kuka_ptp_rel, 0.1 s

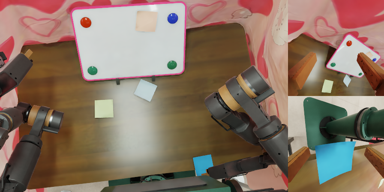R joints 4 120 61 137 -67 -73 -115, 62 -225 34, -18 49 -86, -4 87 50, 72. L joints -143 -99 111 -139 -6 143 -58, 480 346 372, 73 -19 -65, 21 -84 49, 53. Camera 199 24 1132, 17 -2 -98, -11 -99 0

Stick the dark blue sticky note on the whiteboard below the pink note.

R: PTP_REL {A1 -0.11, A2 0.08, A3 0.16, A4 -0.17, A5 0.19, A6 0.11, A7 0.10}
L: GRIP(52.0)
